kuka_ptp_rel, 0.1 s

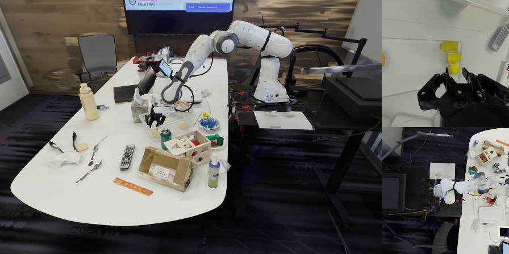R joints 14 70 0 -77 26 161 44, 725 197 37, 21 23 -95, 78 54 30, 47. Camera 416 1377 838, 5 -83 -55, -100 -5 0

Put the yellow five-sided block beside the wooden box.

PTP_REL {A1 -0.05, A2 -0.06, A3 0.05, A4 -0.23, A5 0.05, A6 0.12, A7 -0.11}
GRIP(47.3)
